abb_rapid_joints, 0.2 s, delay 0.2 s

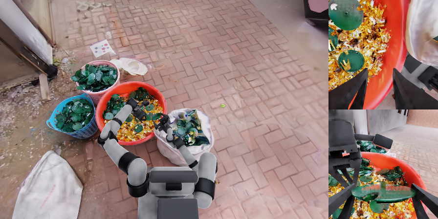R joints 16 20 -36 -129 -8 16 -4, 455 63 636, 81 58 -6, 58 -80 11, 76. L joints -54 39 -53 -79 37 67 -49, 478 166 569, -10 -36 -93, -64 -69 34, 34. Camera -86 42 1755, 47 -3 -88, -5 -100 1
T_ROB_R: MoveAbsJ [16.4,20.0,-35.9,-129.0,-8.1,16.3,-3.8], vmax, fine, tool0;
T_ROB_R: g_MoveTo 76.1;
T_ROB_L: MoveAbsJ [-54.1,39.3,-52.7,-79.3,37.2,67.1,-48.9], vmax, fine, tool0;
T_ROB_L: g_MoveTo 34.3;

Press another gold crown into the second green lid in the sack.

T_ROB_R: g_MoveTo 66.7;
T_ROB_L: MoveAbsJ [-48.9,38.3,-51.2,-76.0,35.8,66.9,-39.1], vmax, fine, tool0;
T_ROB_L: g_MoveTo 35.8;
